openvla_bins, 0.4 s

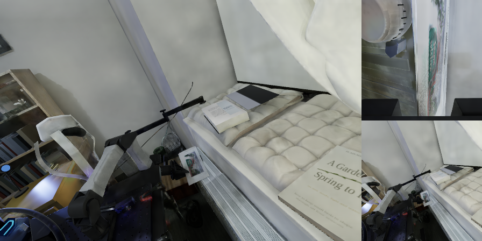R 35 305 917, 98 -3 19, 4 -93 -37, 19. Camera 457, -39 -82 -42

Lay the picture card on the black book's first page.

128 128 128 129 128 127 0
